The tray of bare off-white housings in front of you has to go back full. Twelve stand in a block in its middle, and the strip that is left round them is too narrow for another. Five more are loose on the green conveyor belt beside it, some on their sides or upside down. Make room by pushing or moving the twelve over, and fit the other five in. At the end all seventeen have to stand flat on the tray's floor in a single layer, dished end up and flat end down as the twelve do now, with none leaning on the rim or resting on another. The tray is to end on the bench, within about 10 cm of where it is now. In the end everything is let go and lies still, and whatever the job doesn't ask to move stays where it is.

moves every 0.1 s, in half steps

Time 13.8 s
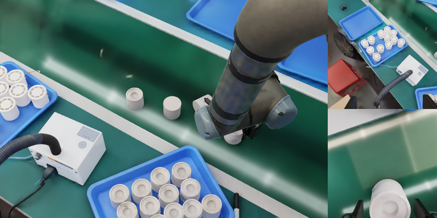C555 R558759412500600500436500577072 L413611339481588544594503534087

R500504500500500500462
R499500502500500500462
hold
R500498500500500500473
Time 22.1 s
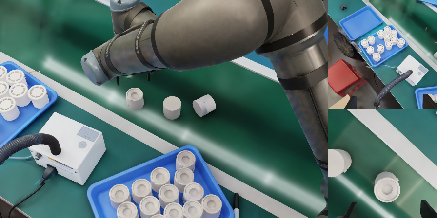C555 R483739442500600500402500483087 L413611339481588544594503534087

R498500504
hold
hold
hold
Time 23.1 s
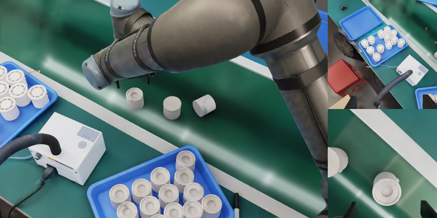C555 R482746443500600500402500482082 L413611339481588544594503534087

R503600499
R503584499500500500495
R500568500
R500548500
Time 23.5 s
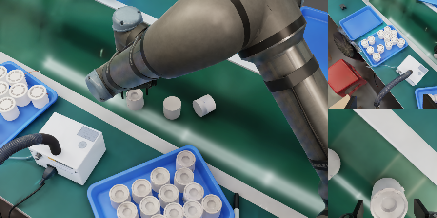C555 R483757443500600500402500483072 L413611339481588544594503534087

R500530500
R500514500500500500462
R500504500500500500462
R499500502500500500462
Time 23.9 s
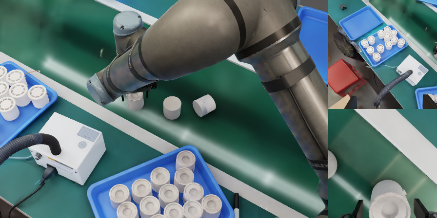C555 R483759443500600500402500483067 L413611339481588544594503534087

hold
R500498500500500500473
R500498500500500500482
R500498500500500500482
R500478500500500500482
R500458500
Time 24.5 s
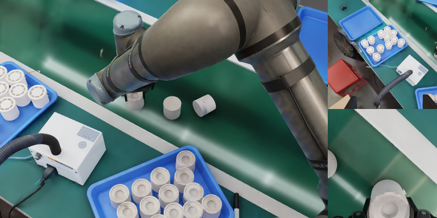C555 R483759443500600500402500483052 L413611339481588544594503534087

R500412496
R499372493
R496366474500496500490
R492370458500494500490
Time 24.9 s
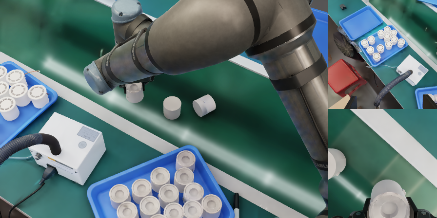C555 R483746442500600500402500482052 L413611339481588544594503534087

R485378418500488500490
R477382384500482500490
R472394349500476500490
R467404326500472500490
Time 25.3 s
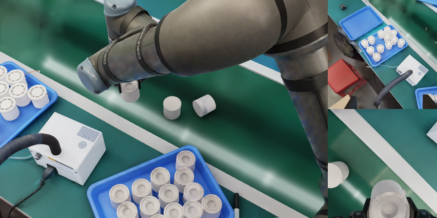C555 R480732430500600500403500476052 L413611339481588544594503534087

R463430304500470500490
R461454293500468500490
R461492288502468501490
R461522288502468501490
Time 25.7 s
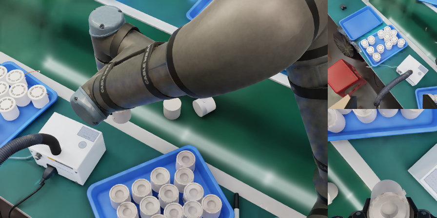C555 R475726406500600500407500464052 L413611339481588544594503534087

R464552298502470501490
R466576308500470500490
R474576341500476500490
R480572372500480500490
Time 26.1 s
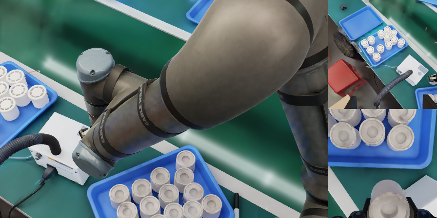C555 R471734383500600500412500453052 L413611339481588544594503534087

R488554415500486500490
R494534448500492500490
R497518471
R498510484
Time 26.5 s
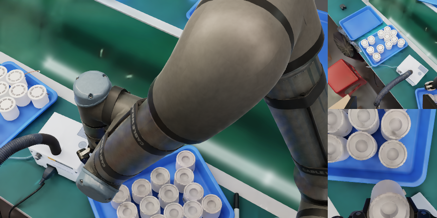C555 R470739376500600500414500449052 L413611339481588544594503534087

R499504491
R500504496
hold
hold
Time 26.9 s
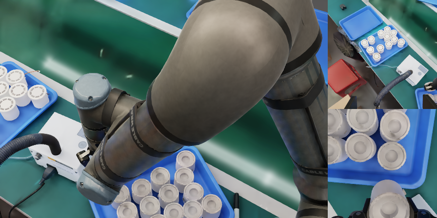C555 R470739375500600500414500449052 L413611339481588544594503534087

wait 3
R502518496
R501536492
R503552482
R505562474
R506550461
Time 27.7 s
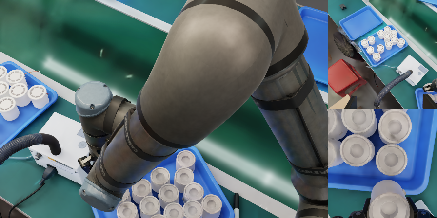C555 R470744373500600500414500449052 L413611339481588544594503534087

R508536451
R508520445
R508510440
R504512445
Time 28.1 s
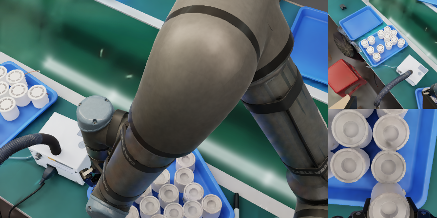C555 R471748367500600500414500449052 L413611339481588544594503534087

R498514449
R487526460
R478538469
R481542479
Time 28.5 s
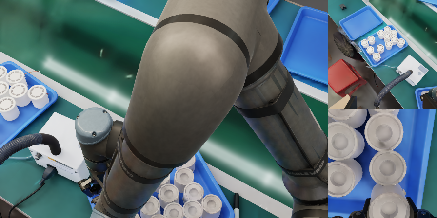C555 R470751361500600500414500449052 L413611339481588544594503534087

R485542489
R487530495
R492520499
R494512500499500502514
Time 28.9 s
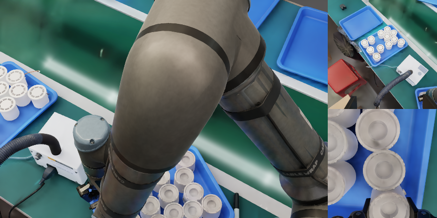C555 R469755360500600500414500449052 L413611339481588544594503534087

R496506500499500502511
R497502501499500502510
R497500501500500500510
R499498502500500500508
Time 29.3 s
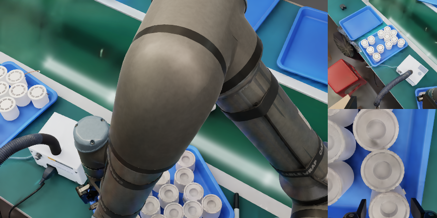C555 R468756360500600500414499449064 L413611339481588544594503534087

hold
hold
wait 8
R501480498
R501456498
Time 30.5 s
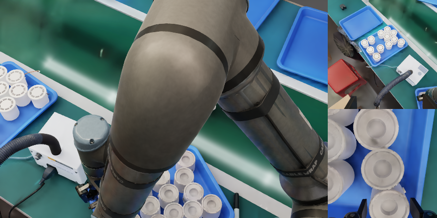C555 R468755360500600500414500449063 L413611339481588544594503534087

R506416502502498501524
R510380508502496501524
R525390523506488502524
R538410538508480506524
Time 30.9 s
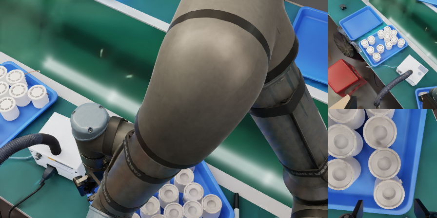C555 R469743361499600501415500447080 L413611339481588544594503534087

R570446571515462511514
R595476599520448515500
R619496624524434521500
R636508642526426526500
